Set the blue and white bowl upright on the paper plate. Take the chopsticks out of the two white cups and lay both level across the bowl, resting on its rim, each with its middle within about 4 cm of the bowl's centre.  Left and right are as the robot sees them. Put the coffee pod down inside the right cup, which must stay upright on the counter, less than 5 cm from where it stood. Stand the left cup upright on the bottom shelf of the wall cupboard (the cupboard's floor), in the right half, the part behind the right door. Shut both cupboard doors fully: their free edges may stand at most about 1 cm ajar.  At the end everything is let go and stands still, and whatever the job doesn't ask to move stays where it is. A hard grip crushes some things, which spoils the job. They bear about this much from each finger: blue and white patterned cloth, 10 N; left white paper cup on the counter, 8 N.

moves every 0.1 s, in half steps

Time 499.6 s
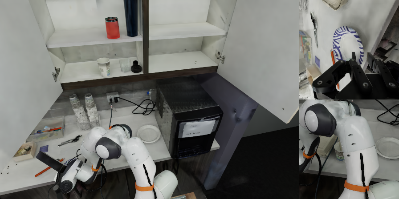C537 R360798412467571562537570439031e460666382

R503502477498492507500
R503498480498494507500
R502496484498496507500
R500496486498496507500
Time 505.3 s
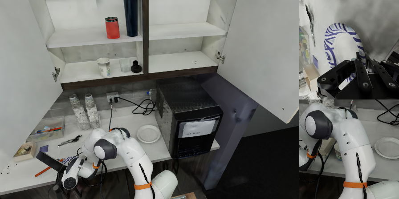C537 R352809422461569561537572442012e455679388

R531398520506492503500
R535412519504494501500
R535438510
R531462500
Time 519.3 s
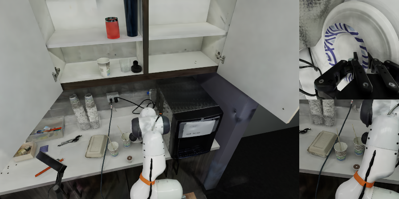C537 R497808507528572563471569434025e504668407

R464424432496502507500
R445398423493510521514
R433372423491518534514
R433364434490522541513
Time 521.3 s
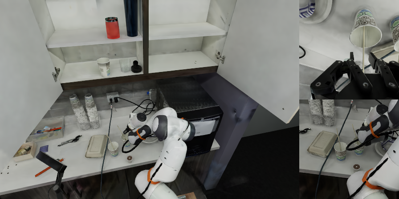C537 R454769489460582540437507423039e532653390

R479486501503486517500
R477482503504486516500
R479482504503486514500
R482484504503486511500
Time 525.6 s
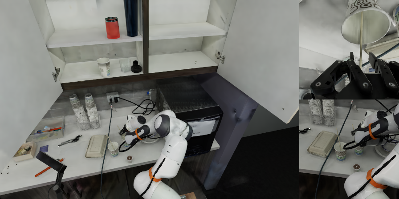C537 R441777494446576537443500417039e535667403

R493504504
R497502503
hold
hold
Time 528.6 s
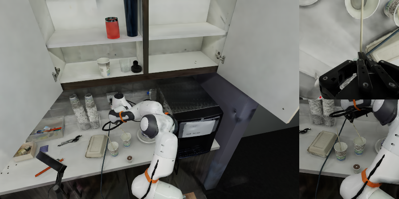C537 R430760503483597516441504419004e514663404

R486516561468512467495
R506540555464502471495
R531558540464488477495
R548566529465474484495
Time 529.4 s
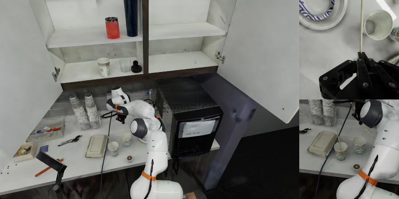C537 R446768510509599491446497416004e501681415

R541538510489482494495
R544542513492486494495
R549546516493490496495
R559550518493490493495
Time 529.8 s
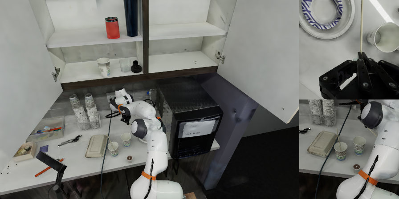C537 R456773512514598487447496415004e502684417

R548542515494490497495
R551544518494492497495
R555546519494494497495
R566550522496496496495
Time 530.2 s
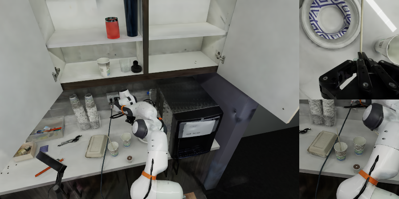C537 R465777514517597485447497415004e503686418

R551544518496496499495
R552546519496496499495
R555548522499496499495
R562552526500496497495
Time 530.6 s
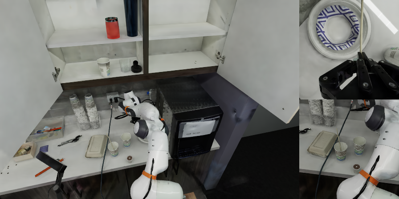C537 R478783516521596483444498417004e506689419

R548546523
R548548526500496500495
R551550529500496500495
R556552532500498497495
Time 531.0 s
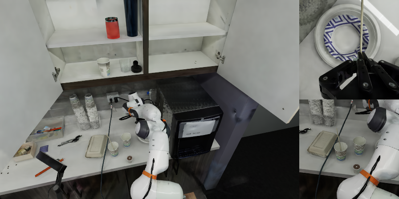C537 R487787517523596482442499419004e508691420

R546548530
R535552527
R522552523500494503495
R517552520501492501495
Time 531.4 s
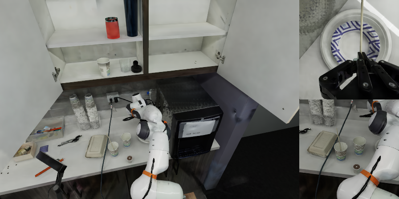C537 R496793520525595481439500421004e509696422

R511548520501492501495
R504538518500492503495
R495536518501490504495
R491534517501490504495
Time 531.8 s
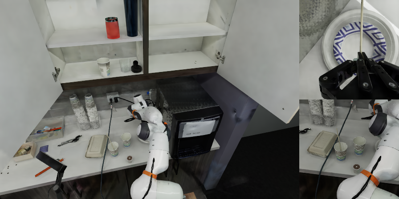C537 R499796520526595481438501421004e510699422

R487536515501490504495
R486536514501490504495
R486538514501490504495
R486538514503488503495
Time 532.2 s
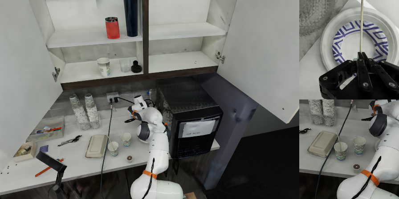C537 R499799520525595480438500422004e510700423

R487532515503488503495
R486526514501488501495
R487520513501490501495
R486516514501490501495
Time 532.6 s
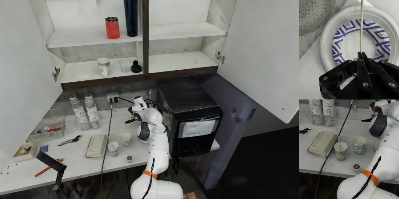C537 R499801520525595481438500421004e510701423

R486516514501490501495
R484516513501490501495
R486516511501490501495
R490514507500494503495
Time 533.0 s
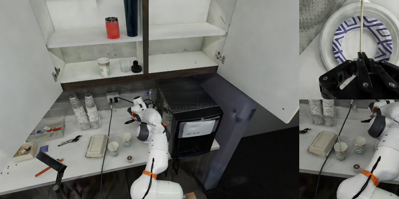C537 R497802522526595482441501419004e508703423

R496508504
hold
hold
R499496499
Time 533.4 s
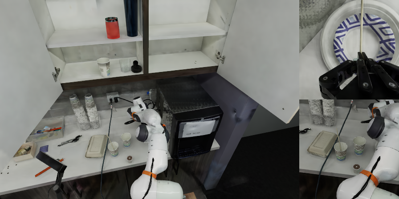C537 R497803523526595483442501418004e508704423

R497496494
R496498493
R496500493
R497498494
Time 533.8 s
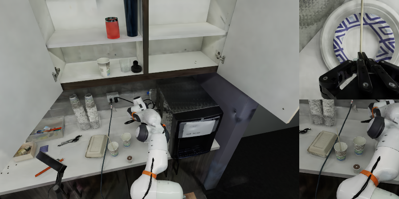C537 R497803523525595483442501418004e508704423

R500498494
R501498496
R501498496
R501498496
R501498496
R501498496
R501498496
R501498496
R501498496
R501498496
R501498496500500500514
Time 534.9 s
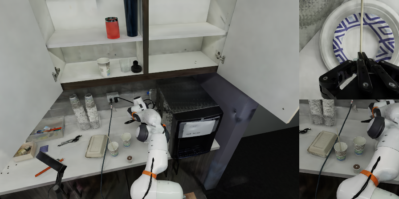C537 R497803523525595482442500419004e508704423

R500498497500500500511
R500498497500500500511
hold
hold
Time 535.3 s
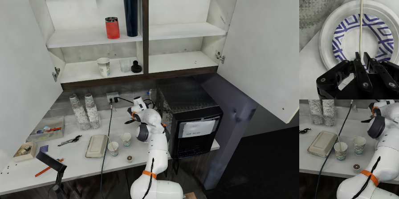C537 R497803522525595482442500419015e508704423

hold
hold
hold
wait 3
R490454504506502506500
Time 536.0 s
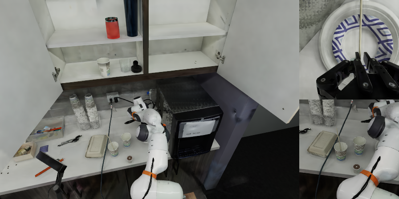C537 R497802522525595482442500419015e509702423

R482408507510502510500
R485366496520506520524
R492344483526508527524
R486360455531512534523
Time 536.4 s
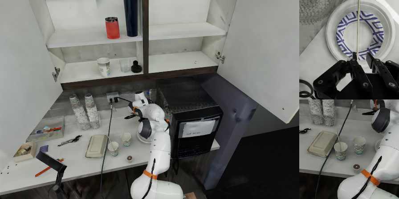C537 R493788525515598490441501419028e513691420

R478384426531512534511
R462434406526512530500
R445472397524512524500
R432496401521510522500
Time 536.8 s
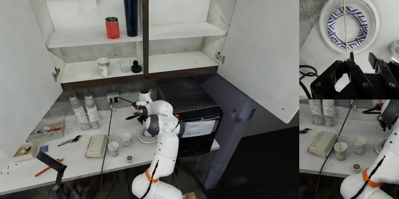C537 R488773518496600505436501423039e524667406

R449502430514508514500
R450502440513506513500
R446498450515508513500
R433498451520508517500
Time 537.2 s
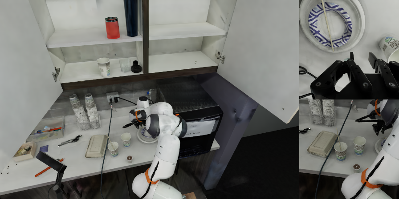C537 R478776506486598514433501426039e524658398

R444496460515506513500
R443490455515506513500
R440482455515506513500
R429478452517506514500
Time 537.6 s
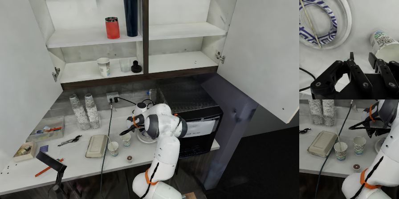C537 R469778498479596521431501427039e523655395

R441478462514506512500
R440474461514506512500
R437470461515506513500
R427468457517506514500
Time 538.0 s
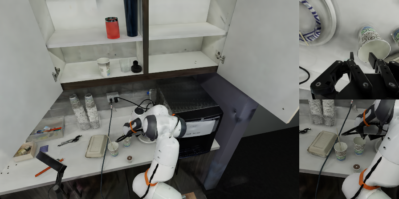C537 R461777491474593526430500429039e521652391

R440470467513504510500
R437466464514504509500
R431460466515504510500
R420456461517504512500
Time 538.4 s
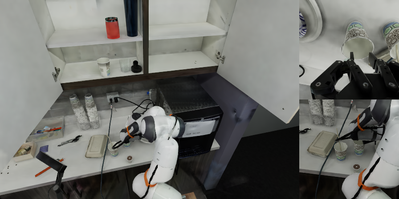C537 R452776483468589532428500430039e518649388

R430460468514504509500
R426458466514504509500
R423454466515504510500
R418454465517504512500
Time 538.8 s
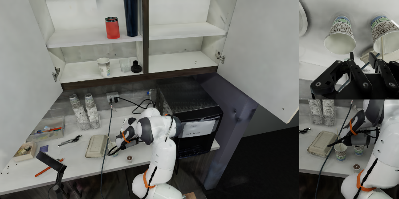C537 R442773475464586537427499431039e513646385

R431458472514504509500
R435460476513504507500
R442460484513504507500
R445460486513502507500
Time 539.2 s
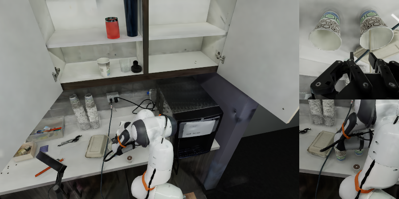C537 R435771469461582541426499433039e508645382

R448462489511502506500
R452466491510502504500
R456466495508502506500
R458468497507500504500
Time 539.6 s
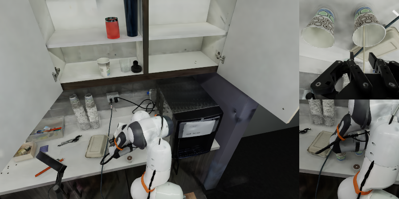C537 R431770467460580544425500434039e504644380

R460468497507500504500
R462470498507500504500
R459470498507500504500
R463472499507500504500
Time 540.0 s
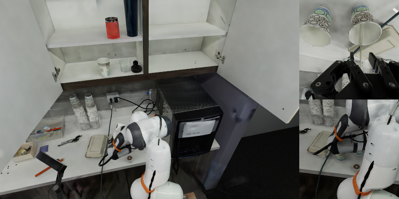C537 R430769465460579545425499434039e503644379

R466474502506498503500
R472474505506498503500
R474476508
R474476508
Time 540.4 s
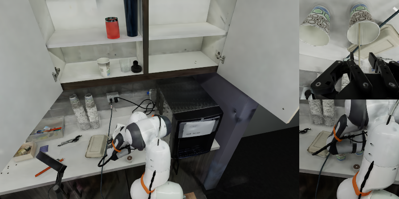C537 R429768465459579546425500434039e502643378

R474476508
R476478507
R479482507
R486490508
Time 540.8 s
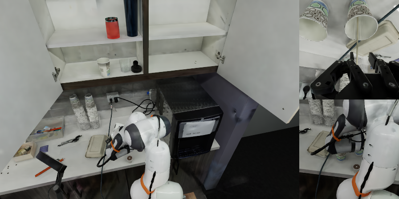C537 R426765465458577548425501433039e501643377

R494498506
R499504504
R501506501
R500508500
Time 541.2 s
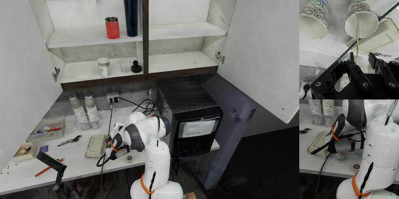C537 R426765466458577548425501434039e501643377

R500508500
R500506500
R499506501
R499504501
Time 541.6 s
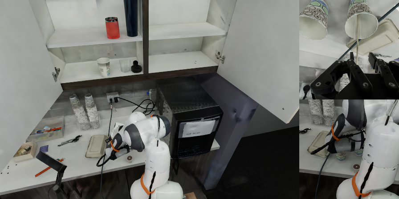C537 R426765465458578548425501434039e501643377

R499504501
hold
hold
hold
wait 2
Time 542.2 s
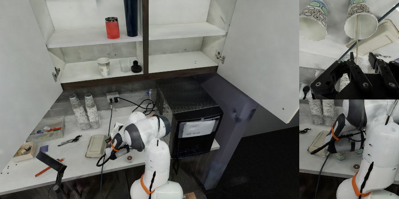C537 R426766465458578547425500434039e501643377

hold
hold
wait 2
R491516511
R484532521
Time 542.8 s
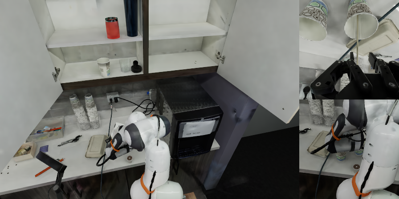C537 R426766466458578547425500434039e501643377

R476542527
R474536522
R474534522
R478528521
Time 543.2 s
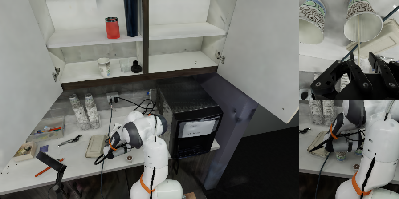C537 R423772469459579546424499434039e498647384

R483524520
R483520517
R486518514
R487516513
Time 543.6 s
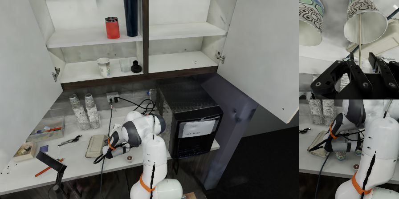C537 R421775471458578546425498434039e496650387

R487514513
R487514513
R489510511
R491506508
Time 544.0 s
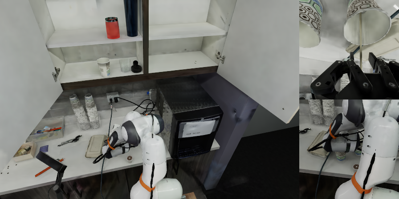C537 R420777472458578546425498434039e495651389

R494502506
R497500503
hold
hold
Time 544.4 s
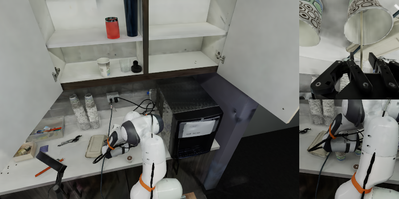C537 R420777473458578547425499434039e494652390

hold
hold
hold
hold
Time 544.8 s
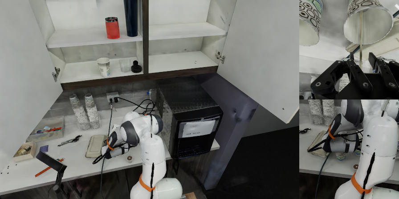C537 R419777473458578547425500434039e494652390

hold
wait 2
R500500500500500500460
R500500500500500500460
R500500500500500500461
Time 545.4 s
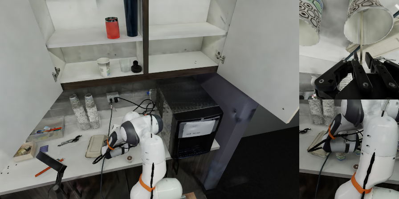C537 R420777473458578547425500434023e494652390

R500500500500500500476
R500500500500500500491
R500500500500500500495
R500500500500500500495
R500500500500500500495
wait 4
R493470507497500497495
R486440514493500493495
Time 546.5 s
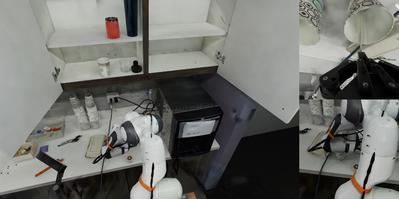C537 R420777473458578547425500434004e494652390

R476422527482500484495
R467408535473498476495
R461410538467500468495
R458420538462502467495
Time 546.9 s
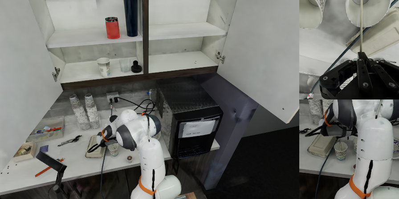C537 R414767478467588535426500432004e490648382

R468440539459502464495
R482460548460502461495
R523480558462498458495
R554494567465496456495
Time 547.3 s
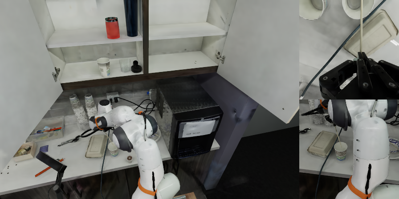C537 R411758481482597515428498430004e486650382

R582506568471494459495
R598508566474490461495
R597506559478490466495
R604504558482492470495
